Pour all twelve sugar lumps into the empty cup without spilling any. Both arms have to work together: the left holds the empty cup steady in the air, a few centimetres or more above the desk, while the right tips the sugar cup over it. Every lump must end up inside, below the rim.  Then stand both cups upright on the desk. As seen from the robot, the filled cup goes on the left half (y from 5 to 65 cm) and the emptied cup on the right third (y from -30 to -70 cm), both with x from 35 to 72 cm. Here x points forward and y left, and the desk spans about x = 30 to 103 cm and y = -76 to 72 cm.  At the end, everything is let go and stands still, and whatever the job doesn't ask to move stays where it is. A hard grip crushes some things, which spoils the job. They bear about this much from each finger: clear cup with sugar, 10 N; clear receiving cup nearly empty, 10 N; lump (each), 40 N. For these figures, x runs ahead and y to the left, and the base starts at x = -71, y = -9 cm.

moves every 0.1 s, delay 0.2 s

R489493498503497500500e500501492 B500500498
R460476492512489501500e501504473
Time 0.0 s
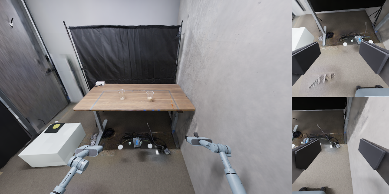C532 R605692394501568574600500498088e607652248 L399701379500567574600501498088e393654233 E500532

R428454480521481502500e502506452
R411437461526479504500e502504438
R414427448526482506500e502500435
R433434447521488507500e502496444
R462458463513494506500e502496464
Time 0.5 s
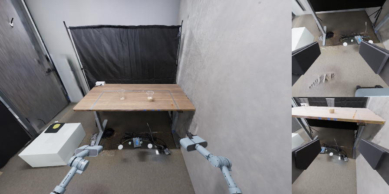C532 R572666384476537590597500526088e608653230 L400701379500567574600501499088e393654233 E500532

R487487484504498502500e501498485
R499501497
hold
R501502501
R501502501
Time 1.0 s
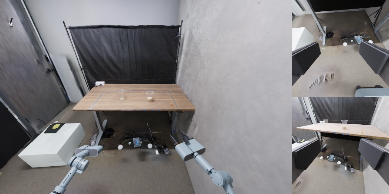C532 R557651370466520592594501535088e608652215 L400701379500567574600501499088e391654233 E500532

hold
L505490505503503499500e494499499
L519463514512510498500e480497496
L535432519522517496500e464494493
L547413512526522494500e454490491
L550410498526522494500e453487492
L542423488522517494500e459487493
L526453487512511495500e474491496
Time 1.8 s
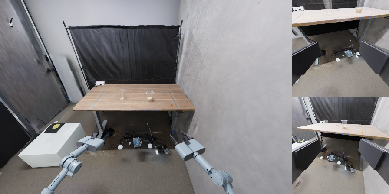C532 R557651370466520592594501535088e608652215 L416668386527537589596499471088e378651231 E500532

L510484494504504498500e490496499
L501497499
hold
hold
hold
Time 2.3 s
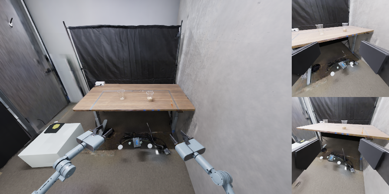C532 R557651370466520592594501535088e608652215 L426651382541520589591500458088e367648229 E500532

B505501500
B510502500
B515504500
B517505500
B518506500
B518506500
B518506500
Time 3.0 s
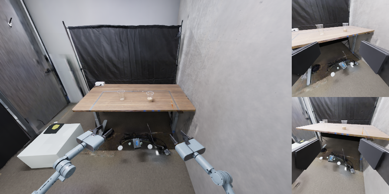C532 R558656371466520592594501535088e610657216 L428656383541520589591499459088e369653229 E500532

B519506500
B519506500
B519506500
B518506500
B518506500
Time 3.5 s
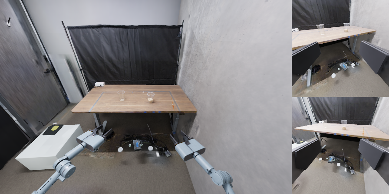C532 R559654369466520592594501535088e611656215 L428654381541520589591499459088e370651227 E500532

B518506500
B518506500
B518506500
B518506500
B518506500
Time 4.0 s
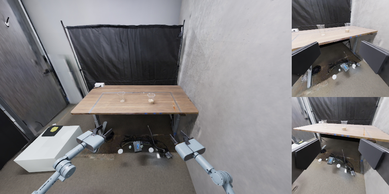C531 R561652372466520592594501535088e613653217 L430652384541520589591499459088e372649230 E500532

B519506500
B519506500
B519506500
B518506500
B518506500
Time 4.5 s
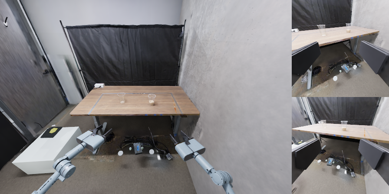C532 R561656374466520592594501535088e613657220 L430656386541520589591499459088e372653232 E500532

B518506500
B518506500
B518506500
B518506500
B518506500
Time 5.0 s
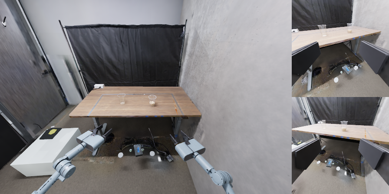C532 R559655371466520592594501534088e610657216 L428655384541520589591499458088e369652231 E500532

B519506500
B519506500
B519506500
B518506500
B518506500
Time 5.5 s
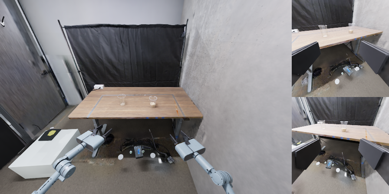C532 R558652372466520592594501534088e609654216 L427652384541520589591499458088e368649231 E500532

B518506500
B518506500
B518506500
B518506500
B518506500
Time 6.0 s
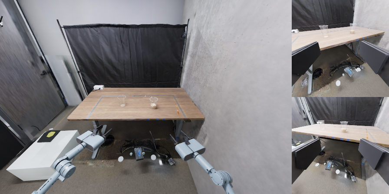C532 R562653372466520592594501535088e614655217 L431653384541520589591499458088e373650231 E500532

B519506500
B519506500
B519506500
B518506500
B518506500
